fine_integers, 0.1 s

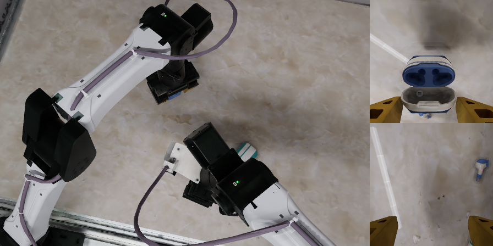R 215 -21 83, 7 29 -95, 98 -19 2, 62. L 389 74 70, -10 -4 -99, 64 -77 -3, 43. Camera 151 -7 779, 24 6 -97, 21 -98 -1
21525,-2137,8323,-22614,-18750,-3687,6158,38888,7438,6997,29480,10625,-1753,4297

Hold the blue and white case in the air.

22374,718,9244,-22858,-17428,-6423,6182,35976,7896,8978,27759,11428,-3219,3828
